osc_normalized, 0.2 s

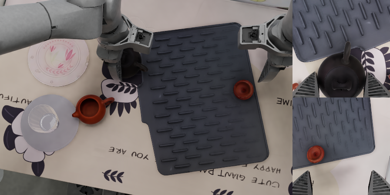R 451 -243 127, 14 -2 -99, 98 14 14, 119. L 405 111 37, -1 -8 -100, -100 7 0, 98. Base. Camera 91 -9 1035, 22 4 -98, 17 -98 0

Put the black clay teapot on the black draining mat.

[0.000, 0.000, 0.000, 0.000, 0.000, 0.000, -0.98, 0.005, 0.001, 0.062, 0.000, 0.000, 0.000, -0.55, 0.000, 0.000, 0.000]
